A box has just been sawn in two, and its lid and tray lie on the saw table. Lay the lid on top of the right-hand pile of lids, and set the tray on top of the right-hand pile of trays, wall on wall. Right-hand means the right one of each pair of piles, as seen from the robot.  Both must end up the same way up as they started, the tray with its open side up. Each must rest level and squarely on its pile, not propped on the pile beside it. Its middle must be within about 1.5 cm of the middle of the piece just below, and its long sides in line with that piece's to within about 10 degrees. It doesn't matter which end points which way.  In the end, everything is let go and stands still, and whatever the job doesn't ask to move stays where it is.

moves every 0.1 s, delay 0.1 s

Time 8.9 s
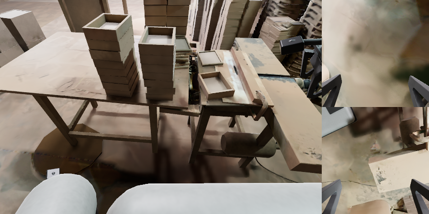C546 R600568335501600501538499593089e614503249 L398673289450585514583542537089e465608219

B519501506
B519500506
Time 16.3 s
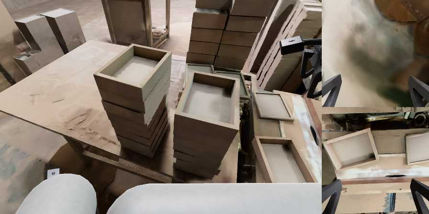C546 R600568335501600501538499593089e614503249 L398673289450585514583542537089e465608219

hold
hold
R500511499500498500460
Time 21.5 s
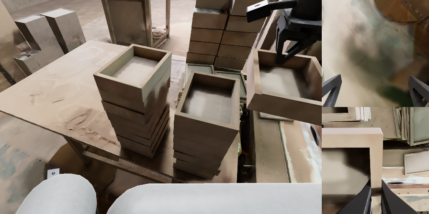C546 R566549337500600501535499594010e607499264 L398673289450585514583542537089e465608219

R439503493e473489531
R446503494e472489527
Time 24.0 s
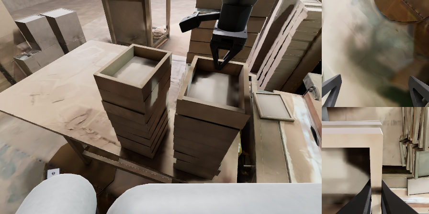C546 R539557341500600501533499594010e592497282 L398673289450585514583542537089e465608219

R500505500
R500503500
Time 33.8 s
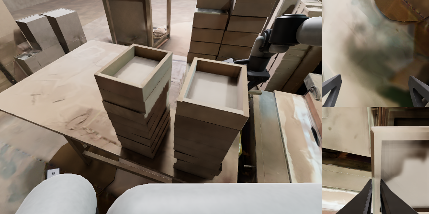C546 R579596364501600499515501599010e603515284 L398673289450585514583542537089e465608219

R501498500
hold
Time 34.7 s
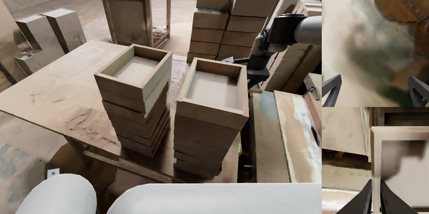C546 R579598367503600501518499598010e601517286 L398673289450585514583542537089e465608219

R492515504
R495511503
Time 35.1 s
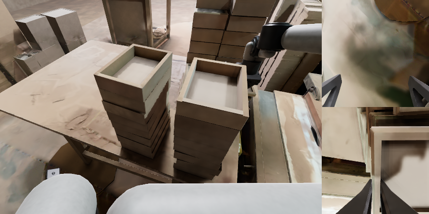C546 R578602368503600500518499598010e600520289 L398673289450585514583542537089e465608219

R497506500
R497504500
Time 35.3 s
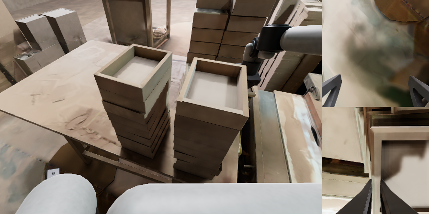C546 R577603368503600500518499598010e600520289 L398673289450585514583542537089e465608219

R498502500
R498501500
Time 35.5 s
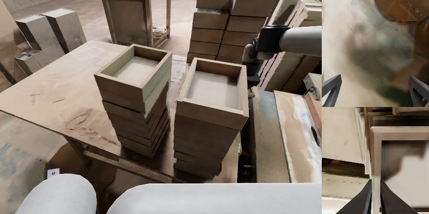C546 R577603368503600500518499598010e600520289 L398673289450585514583542537089e465608219

hold
R498502500
R498501500
hold
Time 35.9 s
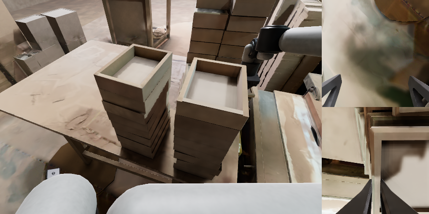C546 R577604368503600500517499598010e600520290 L398673289450585514583542537089e465608219

hold
hold
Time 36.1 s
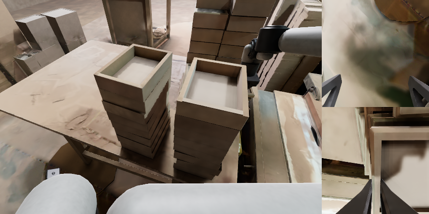C546 R577604368503600500517499598010e600521290 L398673289450585514583542537089e465608219

R500499500499500500514
R500497500499500500507
R500489500500500500540
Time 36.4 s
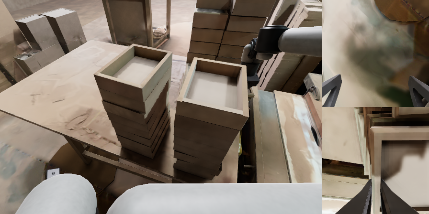C546 R577604369504600500517499598018e599521290 L398673289450585514583542537089e465608219

R500483498499500500540
R502468496499500500531
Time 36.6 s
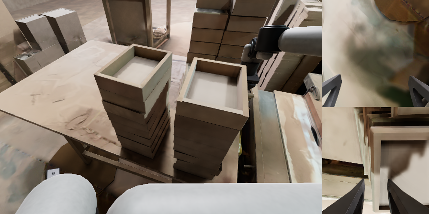C546 R576602369504600500517499599049e599519289 L398673289450585514583542537089e465608219

R504456495499500500511
R511452490
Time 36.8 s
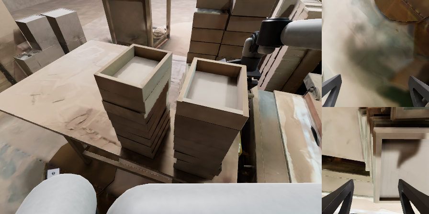C546 R577594368504600500516499599059e600516287 L398673289450585514583542537089e465608219

R514456486
R512467485
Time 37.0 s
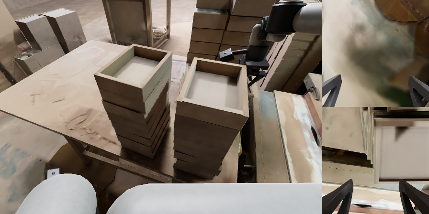C546 R579585367504600501517498599059e601511284 L398673289450585514583542537089e465608219

R510476487
R504489490
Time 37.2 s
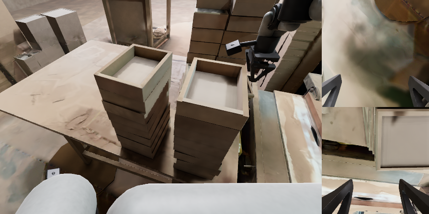C546 R581579365505600502517498599059e602509281 L398673289450585514583542537089e465608219

R501498493
R499501495
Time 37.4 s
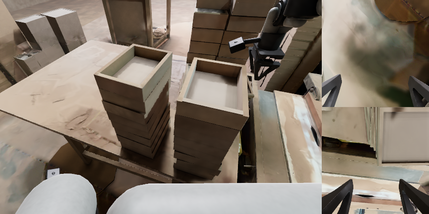C546 R582579365505600501517498598059e602508280 L398673289450585514583542537089e465608219

R499501495
R499501495
R499501495
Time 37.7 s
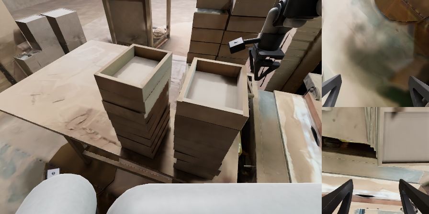C546 R582579364504600501517498599059e602508280 L398673289450585514583542537089e465608219

R500500497
R500499498
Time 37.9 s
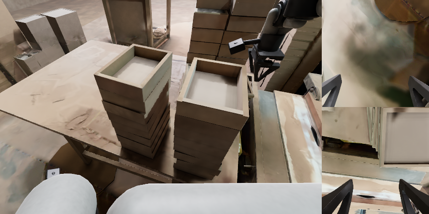C546 R581579364504600500517499599059e602508280 L398673289450585514583542537089e465608219

hold
hold
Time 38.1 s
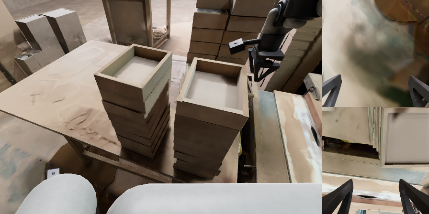C546 R582579364504600500517500599059e602508280 L398673289450585514583542537089e465608219

hold
hold
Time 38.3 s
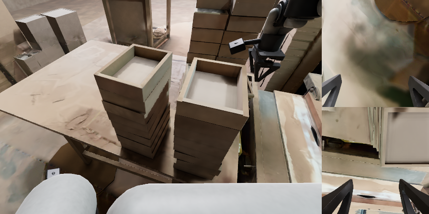C546 R582579363504600500517500599059e602508280 L398673289450585514583542537089e465608219

hold
hold
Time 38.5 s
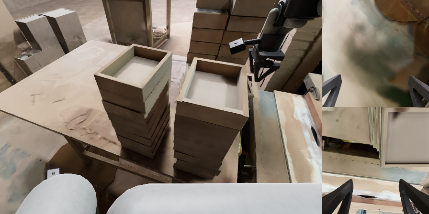C546 R582579363504600500517500599059e602508280 L398673289450585514583542537089e465608219

hold
hold
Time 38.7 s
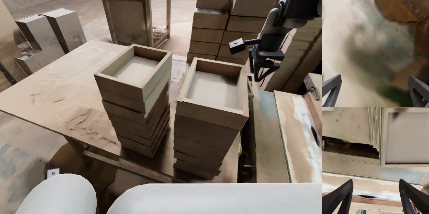C546 R582579363504600500517500599059e602508280 L398673289450585514583542537089e465608219

hold
hold
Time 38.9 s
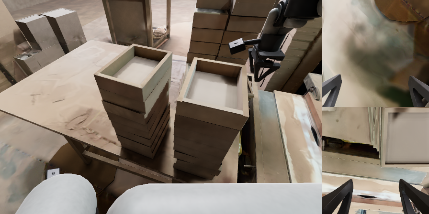C546 R582579363504600500517500599059e602508280 L398673289450585514583542537089e465608219

hold
hold
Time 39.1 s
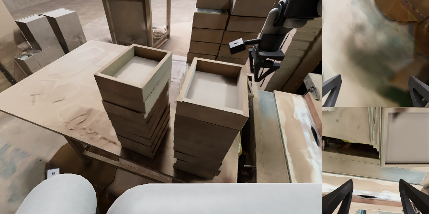C546 R582579363504600500517500599059e602508280 L398673289450585514583542537089e465608219

done
